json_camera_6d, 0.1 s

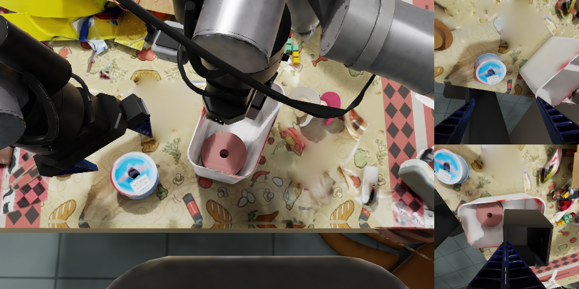R 28 -62 706, -6 22 97, 39 -89 23, 4. L -136 6 720, 29 19 94, 85 -50 -16, 92. Camera 858, 4 -23 -97
{"right": {"position": [0.028, -0.062, 0.706], "rotation": [-0.918, -0.395, 0.032, 0.391, -0.891, 0.231], "gripper": 0.004}, "left": {"position": [-0.136, 0.006, 0.720], "rotation": [-0.440, -0.842, 0.311, 0.849, -0.503, -0.161], "gripper": 0.092}}

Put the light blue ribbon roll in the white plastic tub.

{"right": {"position": [0.029, -0.063, 0.707], "rotation": [-0.920, -0.389, 0.058, 0.391, -0.893, 0.224], "gripper": 0.000}, "left": {"position": [-0.132, 0.019, 0.738], "rotation": [-0.476, -0.842, 0.252, 0.868, -0.496, -0.019], "gripper": 0.091}}
